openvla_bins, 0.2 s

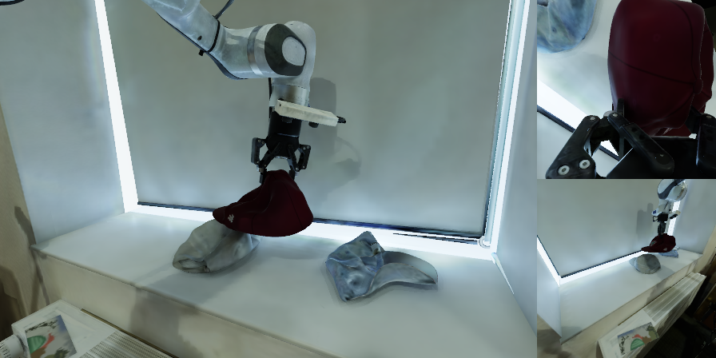R 19 9 634, -14 98 14, -93 -8 -37, 70. Camera 339, -5 -98 -21

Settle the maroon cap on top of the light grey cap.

110 127 141 127 140 134 90
